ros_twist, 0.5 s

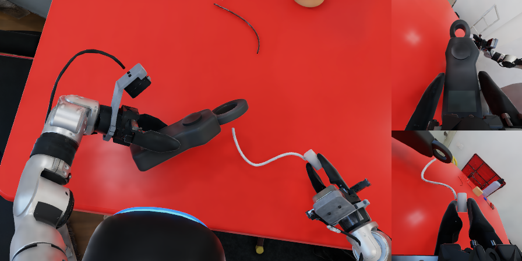R 307 -230 805, 84 52 -13, 49 -63 60, 18. L 318 43 813, 2 -94 -33, -67 -26 69, 67. Camera -3 10 1590, 40 -2 -92, 12 -99 7

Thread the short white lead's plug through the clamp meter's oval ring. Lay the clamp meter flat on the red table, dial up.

right_twist: {linear: {x: 0.033, y: 0.025, z: 0.030}, angular: {x: 0.00, y: 0.00, z: 0.00}}
right_gripper: {position: 0.000}
left_twist: {linear: {x: 0.001, y: -0.001, z: 0.001}, angular: {x: 0.00, y: -0.01, z: 0.00}}
left_gripper: {position: 0.027}
